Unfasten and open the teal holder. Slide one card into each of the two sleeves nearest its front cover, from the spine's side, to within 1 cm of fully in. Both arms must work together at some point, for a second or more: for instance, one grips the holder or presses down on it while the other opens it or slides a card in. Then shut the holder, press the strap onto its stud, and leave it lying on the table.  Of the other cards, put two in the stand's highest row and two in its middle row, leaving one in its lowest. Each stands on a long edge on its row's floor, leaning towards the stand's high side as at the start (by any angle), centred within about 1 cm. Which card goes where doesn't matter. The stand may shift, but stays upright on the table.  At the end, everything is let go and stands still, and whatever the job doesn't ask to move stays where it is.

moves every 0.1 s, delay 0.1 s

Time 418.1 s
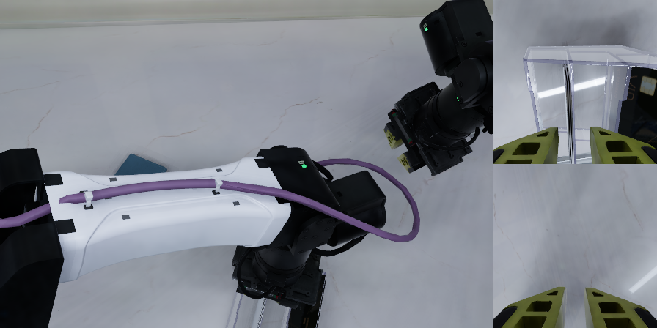C555 R553644356482594530545535418014 L509663312494600505596507475025

L506497497500499499500
L504498498
L504498498
L502500498
L502500497
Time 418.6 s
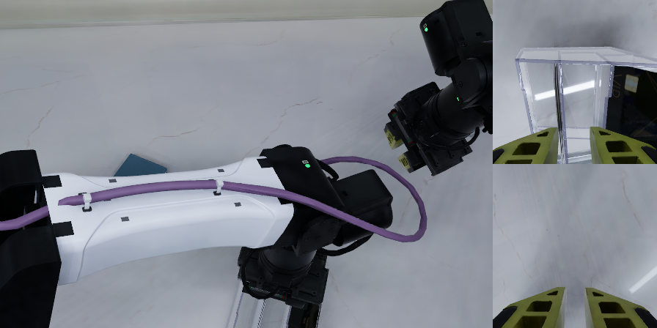C555 R553644356482594530545535418014 L511662312495600505597506475025

L502499497
L501499497
L501499498
L500500498
hold
L499500498
L498500499
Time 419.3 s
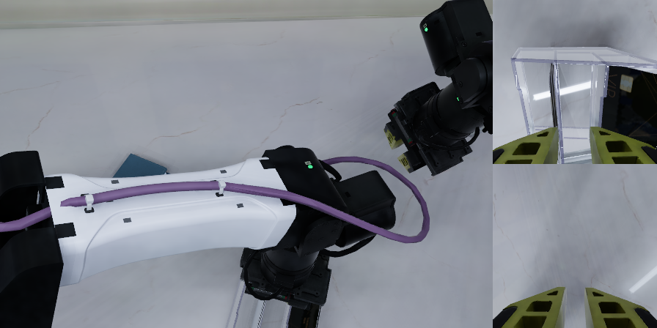C555 R553644356482594530545535418014 L511662312496600505597505476025

L498500499
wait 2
L498501500
L498502500
L498504500500500501500
L498506500499500502500
L498506500
L498505500
L499502501
L499501501
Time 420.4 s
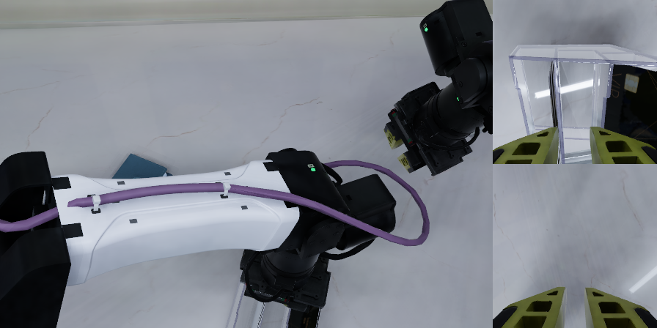C555 R553644356482594530545535418014 L511663312494600504597507475025

L499501501
L499501501
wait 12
L499501500
L498501500
L498501500
L498501500
L498501500
L498501500
L498501499
L498501499
L498501500
L498501499
L498501500
L498501500
hold
hold
hold
L497501500
L496501500
L496501500
L496501500
L496502500
L496502500
L496502500
L496502500
L496501500
L496501500
L496502500
L496502500
L496502500
L496501500
L496502500
L495501500
L494501501
L493501501
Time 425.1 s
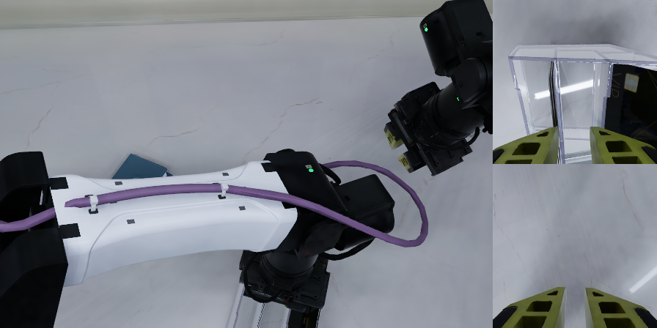C555 R553644356482594530545535418014 L511663312495600505597506475025

L491501501499499502500
L492501501
L492501501
L493501501
L493501501
L493502501
L493502501
L493502501
L493501501
L493501501
L493502501
L493501501
L493502501
L493501501
L491501502499499503508
L490501502499499503508
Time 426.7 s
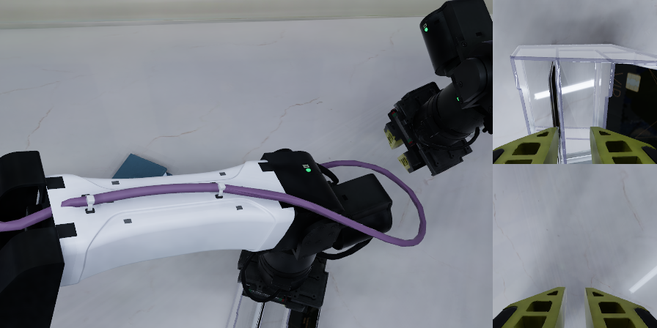C555 R553644356482594530545535418014 L511663312495600505597506475027

L488501502499499503505
L487502503499499504500
L487502503499499504500
L489502502500499503500
L490501502
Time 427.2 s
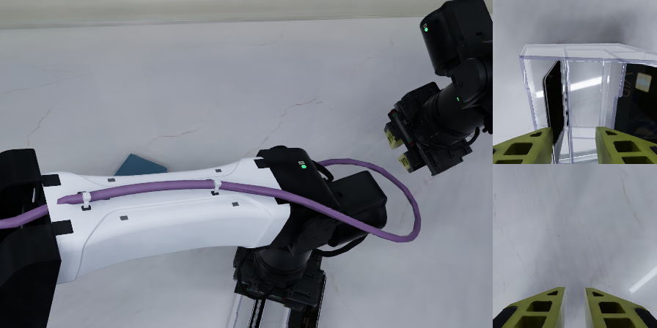C555 R553644356482594530545535418014 L509663312494600504597507475033

L491500502
L494496502501500500500
L496492501
L497487501502500497500
L499482501502501495500
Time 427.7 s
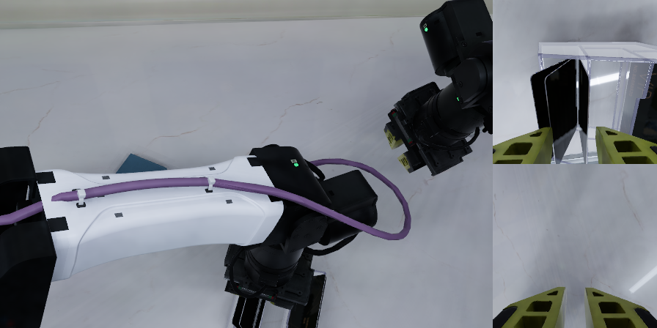C555 R553644356482594530545535418014 L506664312491600503597509475033

L500482502502500495500
L504481503503500494500
L505480505503500494500
L505480505503500494500
L506480505503500494500
L506480505503500494500
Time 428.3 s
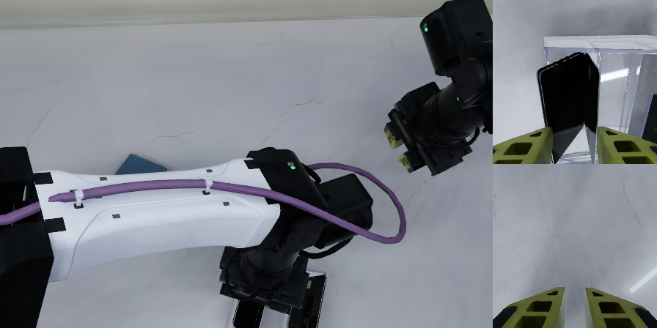C555 R553644356482594530545535418014 L504664311490600502596510475033

L505482505503499494500
L505486504503499496500
L504492503502500497500
L503497502
L502500501
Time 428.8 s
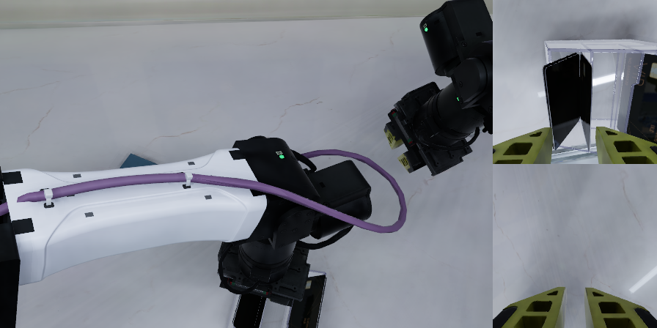C555 R553644356482594530545535418014 L505659312496600505597506475033

L502500501
L502500501
L502500501
L502500501
L502500501
L502500501
L502500501
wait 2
L499499502502499492488
L495499503504499484488
L490499503505498479494
L492498504506498475500
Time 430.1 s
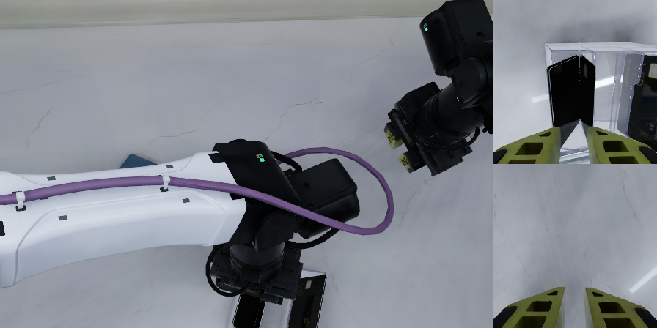C555 R553644356482594530545535418014 L503659313503600508597499476022

L500501505507499473500
L503504504506500474500
L508504505505501480500
L510504506505501483500
L509506505505501486500
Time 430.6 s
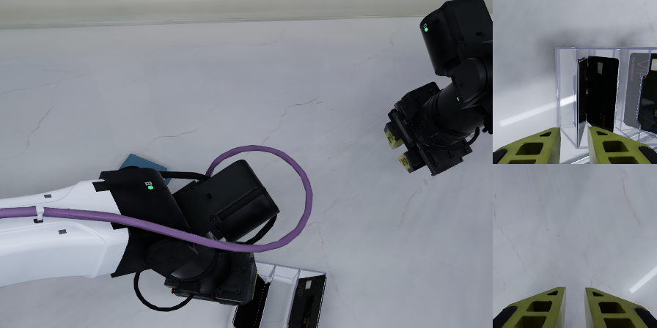C555 R553644356482594530545535418014 L498658313529594516594475478022

L503509503504501488500
L501508503504500489500
L503505503504501491500
L505504502502501493500
L506503502501501495500
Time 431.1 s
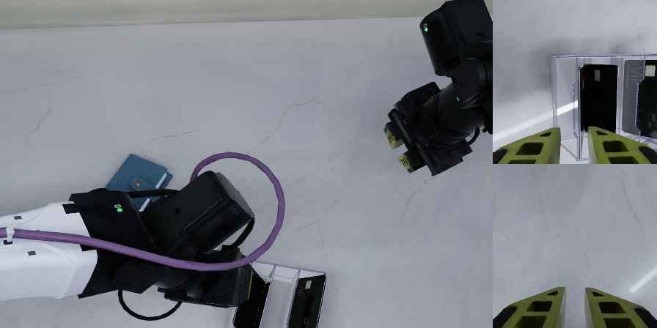C555 R553644356482594530545535418014 L497659314539590521591466477022

L505504501500501497500
L502506499
L502506499
L501506499
L501504499
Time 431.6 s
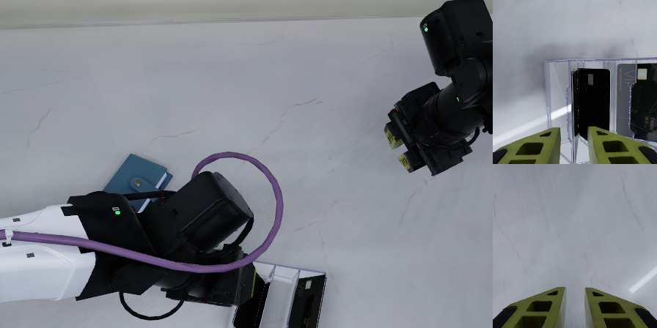C555 R553644356482594530545535418014 L499659314542588521590464476022

L500503500
L500502500
L499502500
L499502500
L499502500
L499502499
L499502499
L499502499
L499502499
L499502499
L501507499499499502500
L502511500498499503500
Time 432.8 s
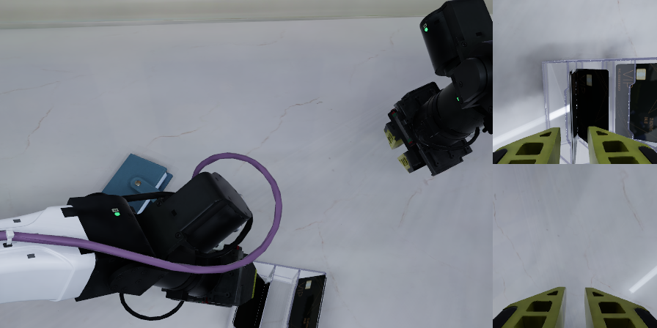C555 R553644356482594530545535418014 L499660314542588521590463476022

L503511500498499503500
L504508500498499502500
L506504501499499501500
L507503501
L509503501499499500500
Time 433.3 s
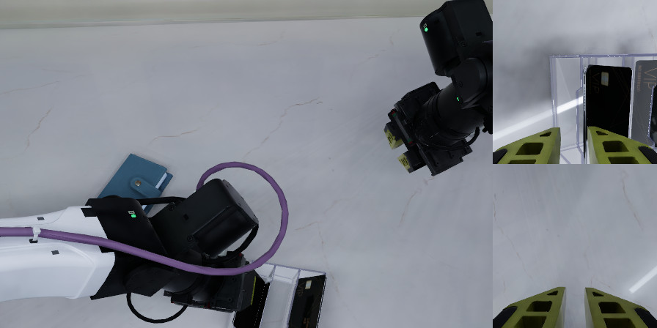C555 R553644356482594530545535418014 L498666314537591518592467477022

L510502502499499500500
L510501502
L509498502
L508495502
L508494501
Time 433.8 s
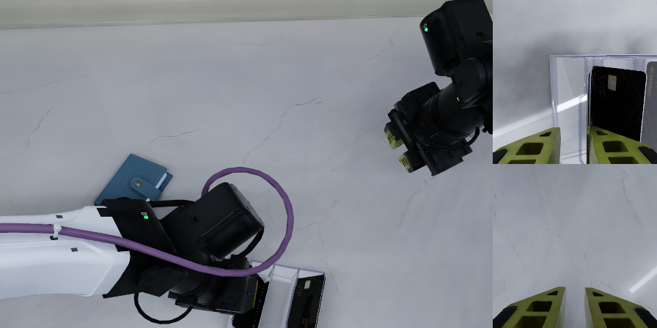C555 R553644356482594530545535418014 L499668314536592517592468477022

L508494501
L507494501
L505495501
L502498500
hold
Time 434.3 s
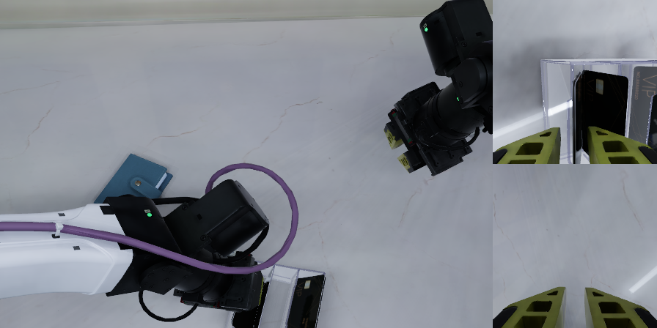C555 R553644356482594530545535418014 L501667315537591517592467478022

hold
hold
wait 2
L499501500500500501495
L499501500500500501495
L499501500500500501494
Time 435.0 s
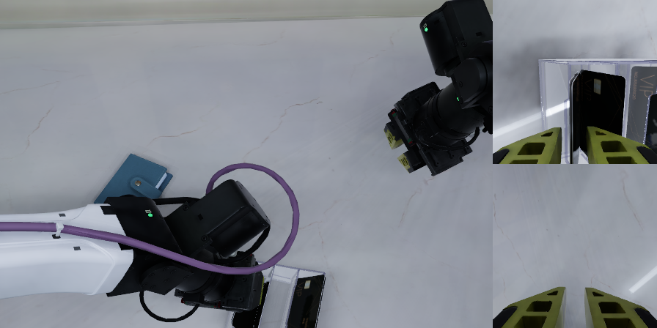C555 R553644356482594530545535418014 L501667314537591517592467478019

L499500500500500501494
L499499500500500501494
L499499500500500501495
L499500500500500501495
L499500500500500501495
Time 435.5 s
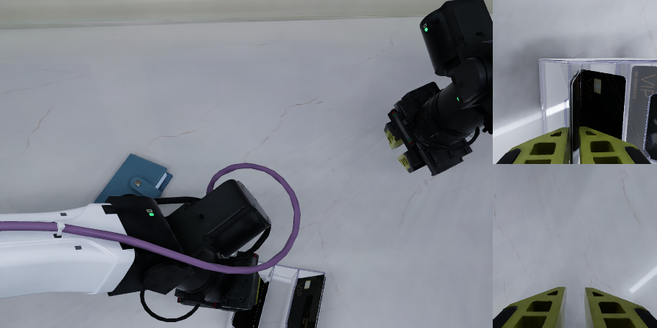C555 R553644356482594530545535418014 L501667314537591517592467478006

L499500500500500500495
hold
L498501500
L498501500
L498501500
L498501500500500501507
L498501500
L498501500
L498501500
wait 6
L499496500
L499491501
L500483501
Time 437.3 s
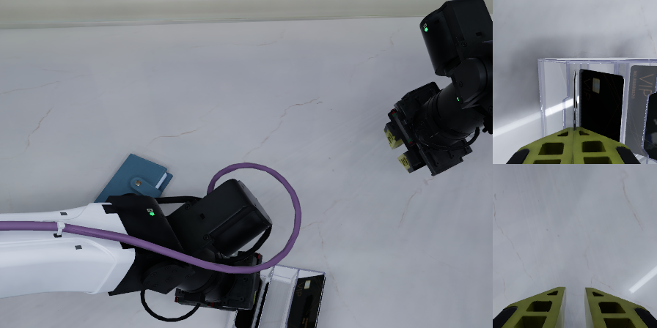C555 R553644356482594530545535418014 L501666314537592517592467478001

L501476501
L503467501
L505460502502500496500
L505455502502500495500
L504453501502500495500
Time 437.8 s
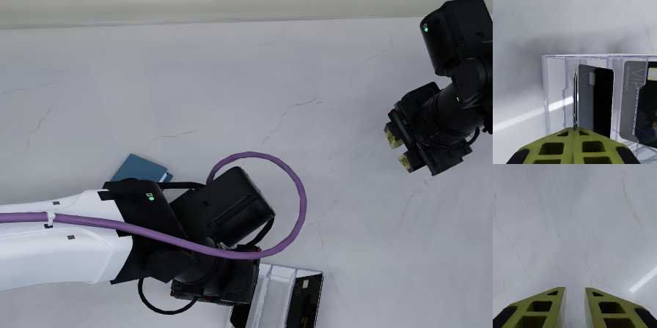C555 R553644356482594530545535418014 L500661314533593515593471479001

L503457501501500496500
L503462500501500497500
L505472498502500501500
L509479497503500505500
L512485496504500508500
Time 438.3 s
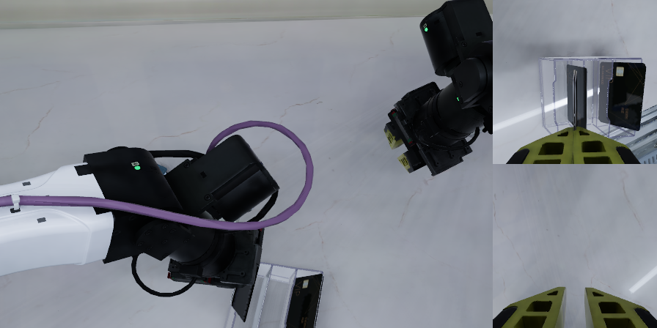C555 R553644356482594530545535418014 L501649315533593517593471478001

L514493496504500511500
L511498496503499513500
L510498497504498513500
L510498497505498513500
L510499497505498512500
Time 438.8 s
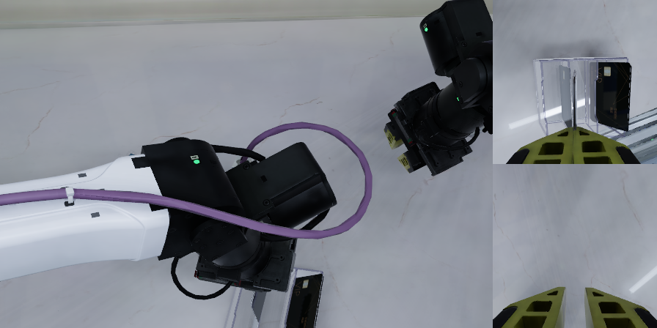C555 R553644356482594530545535418014 L507647313520596521596485475001

L509503497506499512500
L508505497506499510500
L507505498506499509500
L507504498505499506500
L507503500505499505500
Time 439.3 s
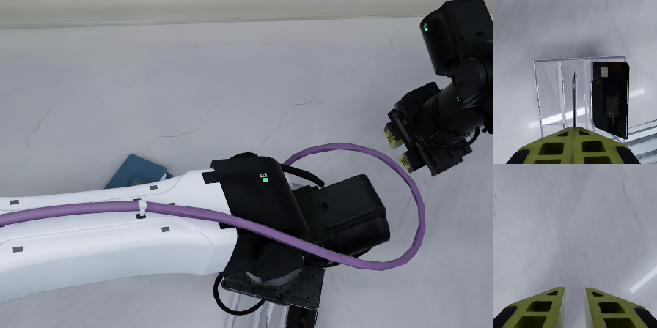C555 R553644356482594530545535418014 L511649312507596527597500474001

L507503499505500504500
L508503499505500504500
L508504498504500504500
L506502499503499503500
L504501500502499502500
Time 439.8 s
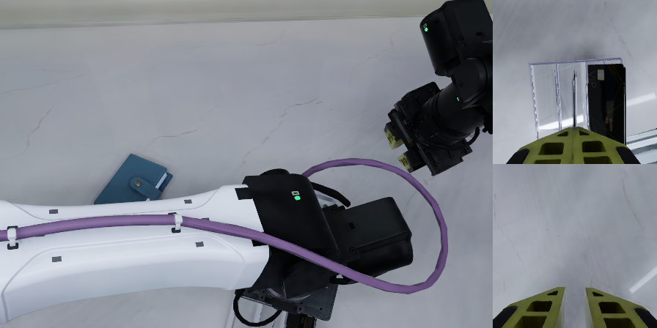C555 R553644356482594530545535418014 L513651311502595531596507473001

L502499500
L502498500
L503499500
L503499499
L503499499
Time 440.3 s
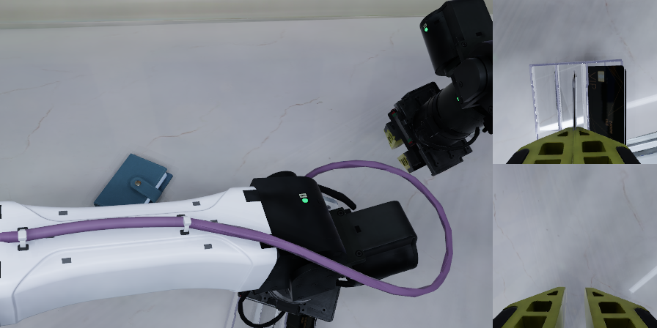C555 R553644356482594530545535418014 L513651311501595532596508473002

hold
hold
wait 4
L498505498500500501500
L496510496499500503500
L496517497499499505500
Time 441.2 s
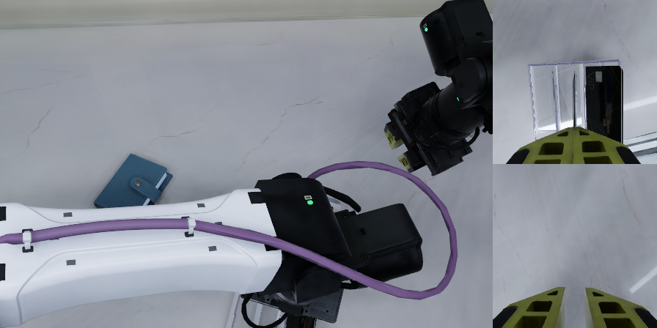C555 R553644356482594530545535418014 L514651311500595533596509474002

L495523498498498507500
L495520499498498506500
L495518499498499505500
L496513500499499504500
L496513500499499504500
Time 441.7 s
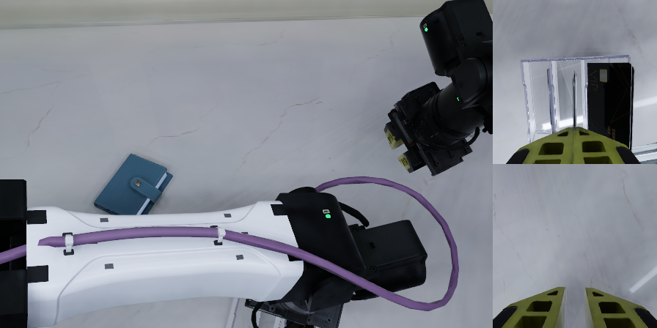C555 R553644356482594530545535418014 L514657310494595531596514475002

L496513500499499503500
L497511500499499503500
L497510501
L498512501499498503500
L498513501499498503500
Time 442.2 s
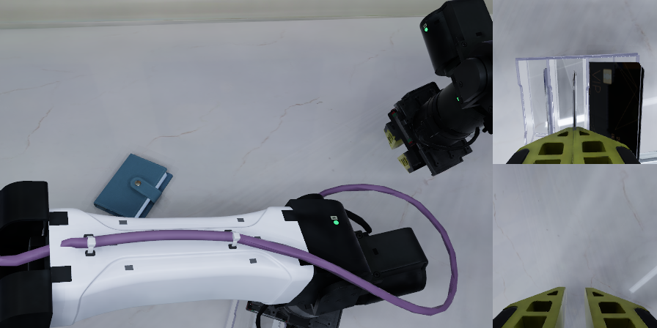C555 R553644356482594530545535418014 L513660310491595530595517475002

L498510501
L499505501
hold
hold
L499501501
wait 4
L499501501500500500525
L500501500500500500525
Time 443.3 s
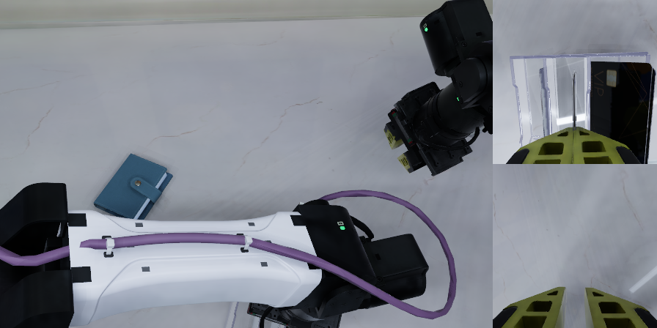C555 R553644356482594530545535418014 L513663310488595529595519476006

L500501500500500500515
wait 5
L500495500
L500489500
L500480500
L500472500
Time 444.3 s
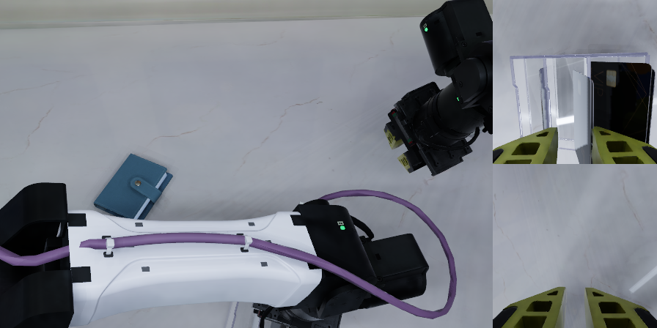C555 R553644356482594530545535418014 L513662310488595530595519477026

L498466499
L494463499
L482469501497501495500
L470474503495501487500
L462477505493501479500
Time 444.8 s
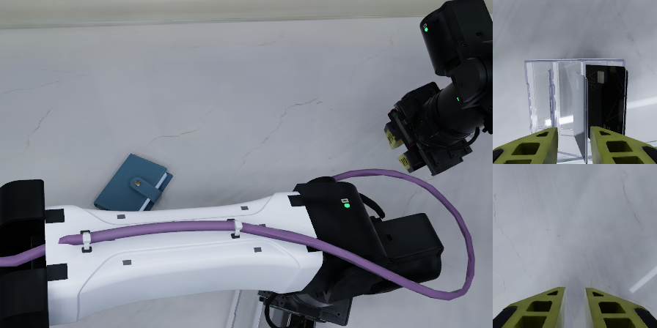C555 R553644356482594530545535418014 L510655311490595529596517477026

L470472509493501471500
L484473508494503468500
L493478505495505470500
L498483502495506474500
L505486500497507480500
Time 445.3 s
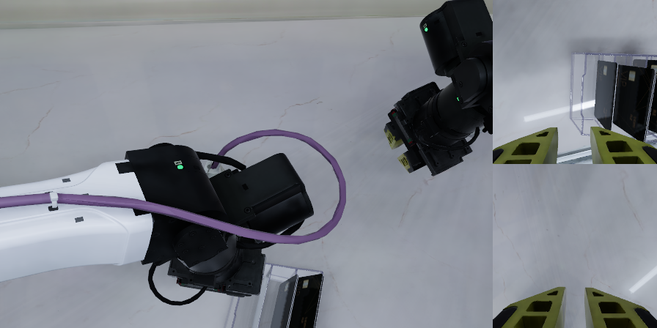C555 R553644356482594530545535418014 L495649314512597523598492482026

L506485500498507482500
L506485499498506484500
L502485500498505484500
L501483500499505484500
L502484500499505485500
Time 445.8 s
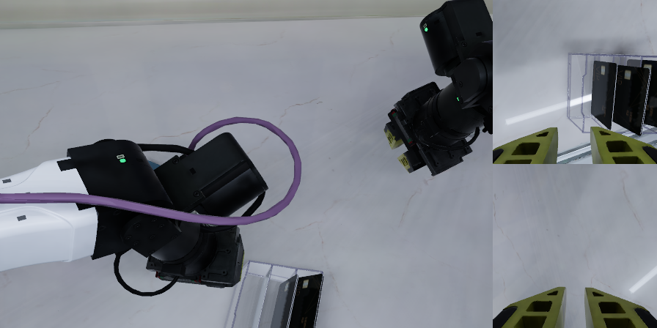C555 R553644356482594530545535418014 L492648315524595519596479482026

L502484500500505485500
L502484500500505485500
L504485499500506487500
L507485498501506489500
L510486498502506491500
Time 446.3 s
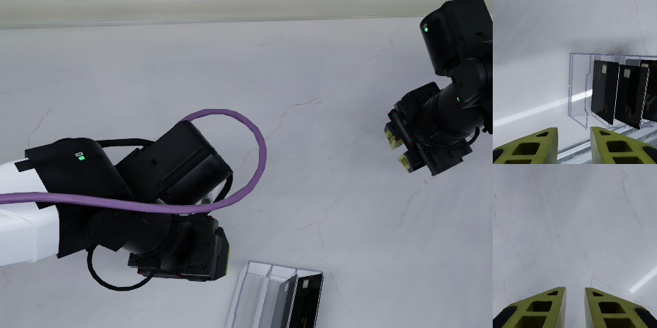C555 R553644356482594530545535418014 L490647316532593517594471483026

L509487498502505491500
L508487498502505492500
L508487498502505492500
L507488499502504493500
L505493500501502495500
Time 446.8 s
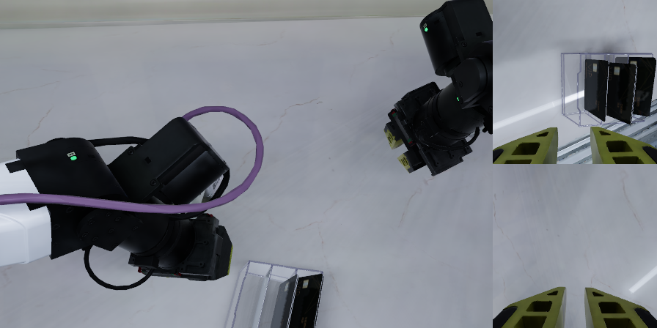C555 R553644356482594530545535418014 L491645315537591517592467479026

L502498500
hold
hold
hold
hold
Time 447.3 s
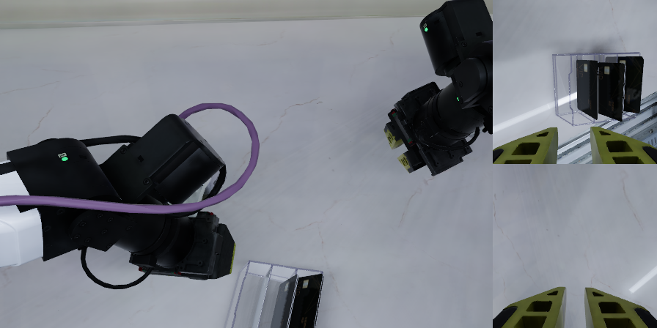C555 R553644356482594530545535418014 L492644315540590516590464478026

hold
hold
hold
hold
hold
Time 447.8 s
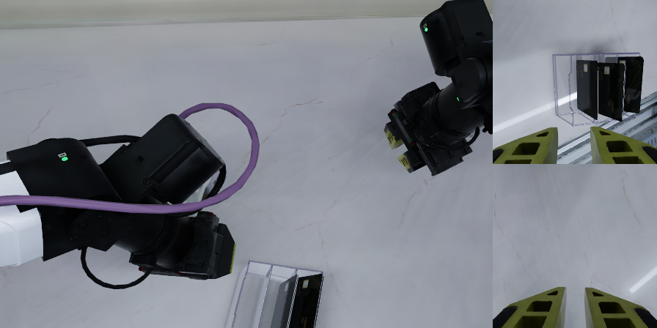C555 R553644356482594530545535418014 L492644315540590516590464478026

hold
hold
hold
hold
hold
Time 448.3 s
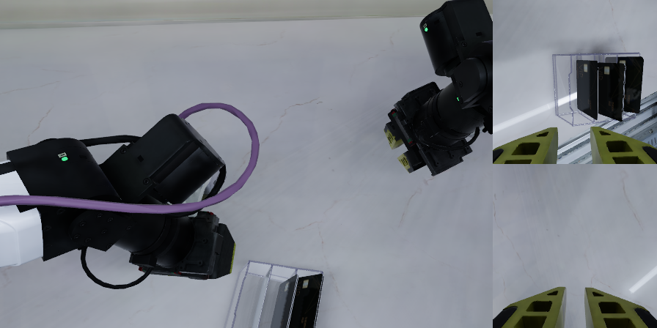C555 R553644356482594530545535418014 L492644315540590516590464478026

done
